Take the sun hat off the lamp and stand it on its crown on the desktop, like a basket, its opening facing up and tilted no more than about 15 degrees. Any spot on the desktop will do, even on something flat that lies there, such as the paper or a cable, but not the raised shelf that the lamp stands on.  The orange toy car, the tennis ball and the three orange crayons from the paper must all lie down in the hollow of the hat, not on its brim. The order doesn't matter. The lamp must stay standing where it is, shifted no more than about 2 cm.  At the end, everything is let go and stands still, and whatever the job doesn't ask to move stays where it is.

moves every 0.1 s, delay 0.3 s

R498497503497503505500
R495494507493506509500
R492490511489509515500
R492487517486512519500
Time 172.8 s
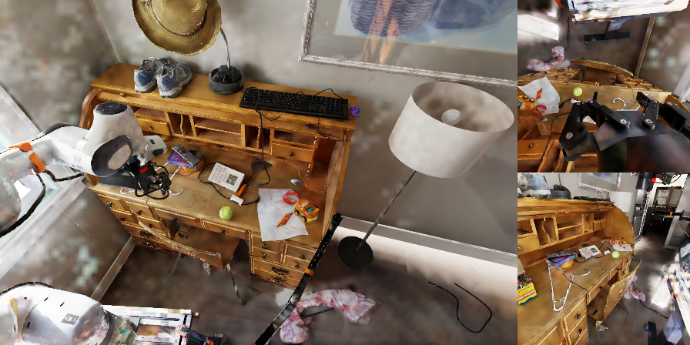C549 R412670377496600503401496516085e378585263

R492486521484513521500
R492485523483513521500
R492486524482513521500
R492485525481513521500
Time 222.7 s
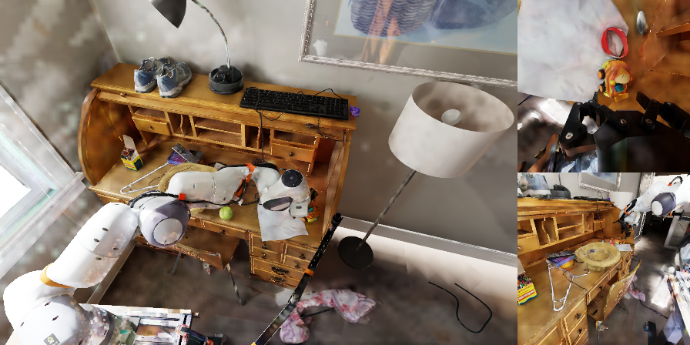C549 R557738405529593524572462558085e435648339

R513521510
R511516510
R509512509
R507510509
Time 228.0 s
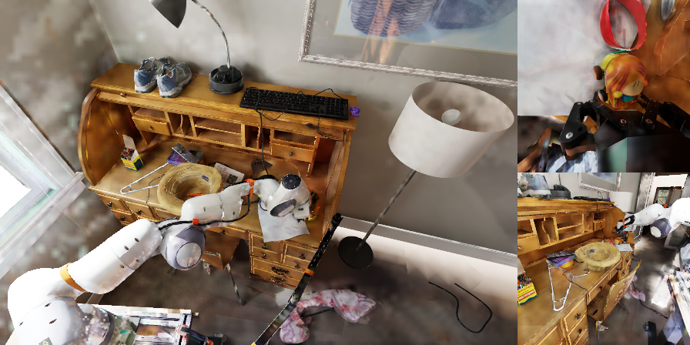C549 R564752409535592518567462564083e441672334

R500503501
R500503502
R500503501
R500503502
R500503502
R500503502
R500503501
R500495498
R500488495
R498480491
R496472488
R493473491
R491475497
R490478503503499501490
R491481506503499501490
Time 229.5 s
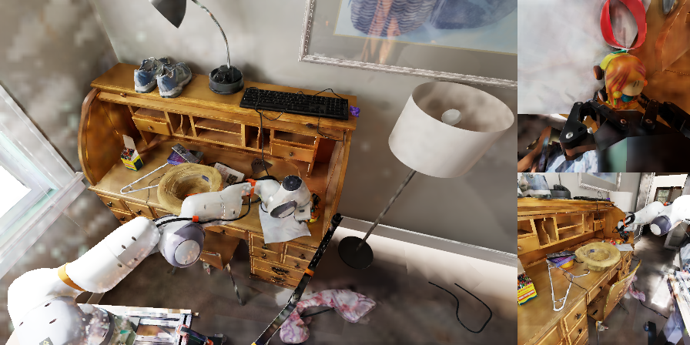C549 R565751405536592517567462564083e441669335

R492482507503498500490
R494482507503498500490
R495484504503499500490
R497488499
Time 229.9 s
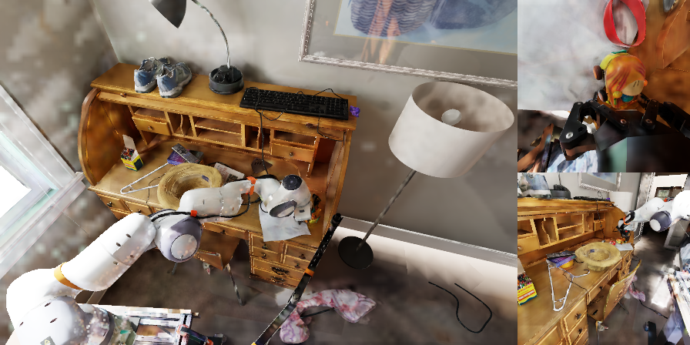C549 R564749405536592516567463564083e439664337

R499495493
R500501492
R501504493
R501505497
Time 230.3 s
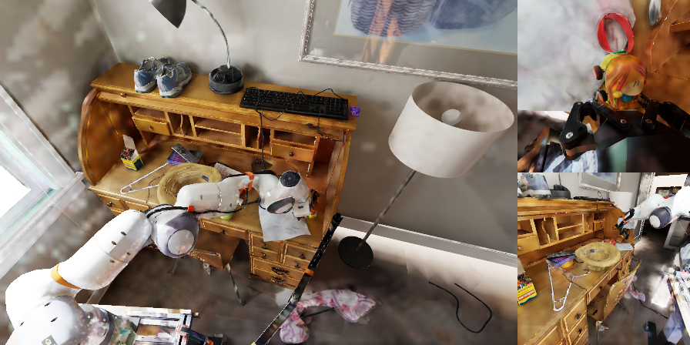C549 R562744408536591520566460564083e438660338

R501503500
R502501502
R502499502
R502499502
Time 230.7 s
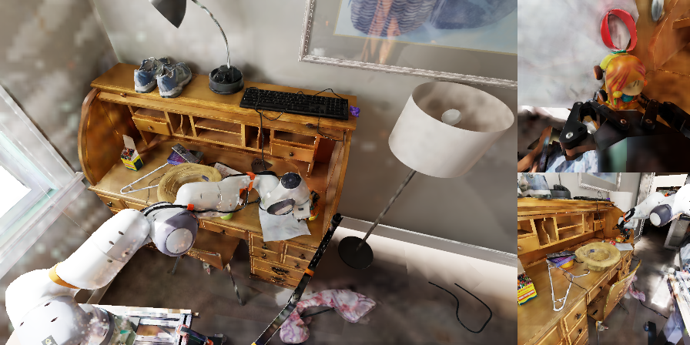C549 R562745405535592519567461564083e438658338

R502499502
R502500502
R502500501
R502500501
R502501500
R502501500
R502502500
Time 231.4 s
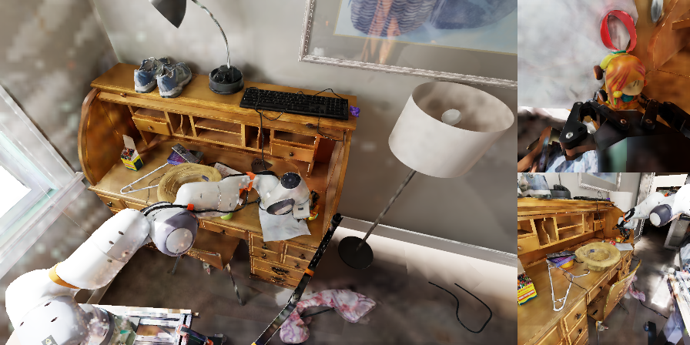C549 R562745406535592519566461564083e438658338

R502502499
R502502499
R502501498
R501500498
hold
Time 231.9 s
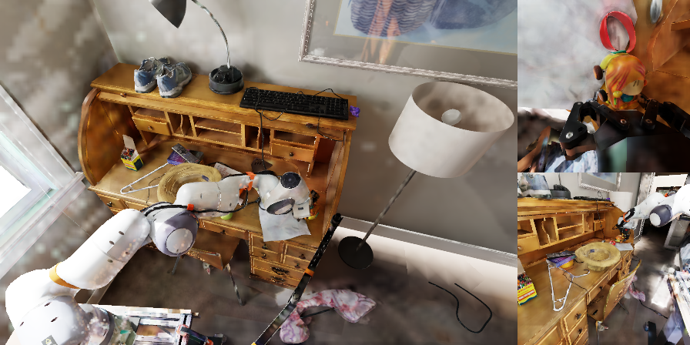C549 R562745406536591519566461564083e438659338

hold
hold
hold
R488492502500501501490
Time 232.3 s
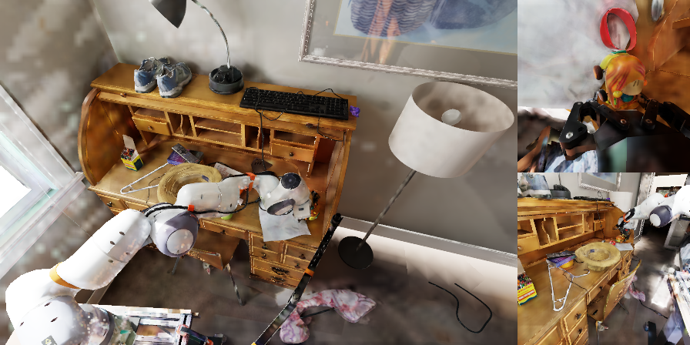C549 R563745406536591519566460564083e437657339

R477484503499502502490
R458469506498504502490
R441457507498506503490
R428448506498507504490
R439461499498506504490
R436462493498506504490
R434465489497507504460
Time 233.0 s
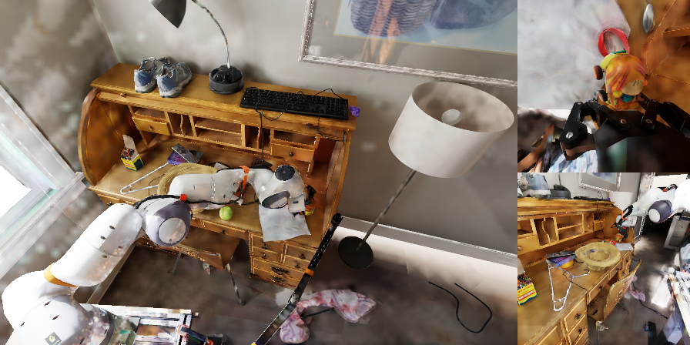C549 R554736411536592517569461562083e430649343

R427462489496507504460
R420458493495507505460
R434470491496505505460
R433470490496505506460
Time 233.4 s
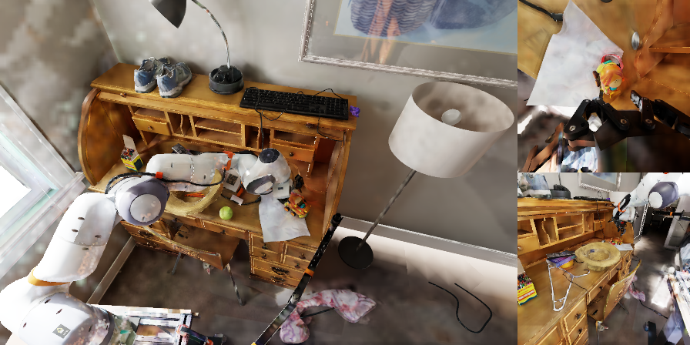C549 R540723414536592514573463557053e417633347

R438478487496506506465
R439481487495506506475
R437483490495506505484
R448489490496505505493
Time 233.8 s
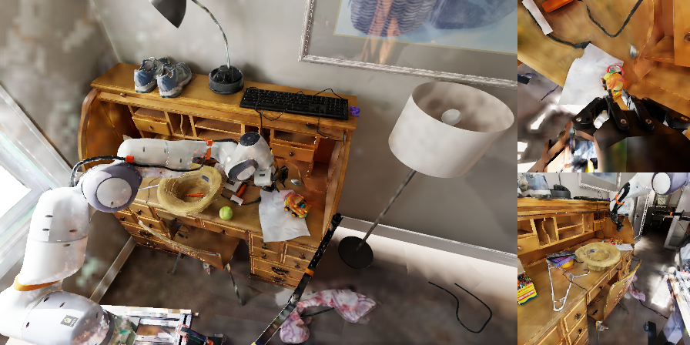C549 R524712416535593510577465554016e404622347

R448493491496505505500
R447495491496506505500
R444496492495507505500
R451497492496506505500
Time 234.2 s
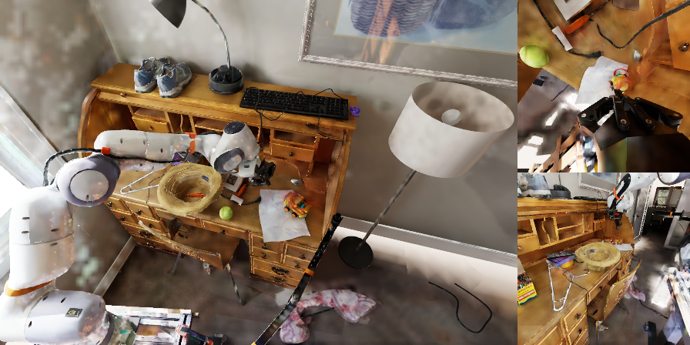C549 R510707418533594506581468549000e394616346

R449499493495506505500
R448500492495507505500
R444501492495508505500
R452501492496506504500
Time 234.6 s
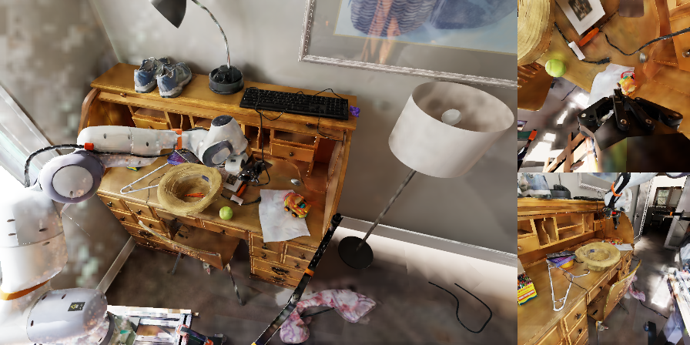C549 R498705419531595502585472544000e387613345

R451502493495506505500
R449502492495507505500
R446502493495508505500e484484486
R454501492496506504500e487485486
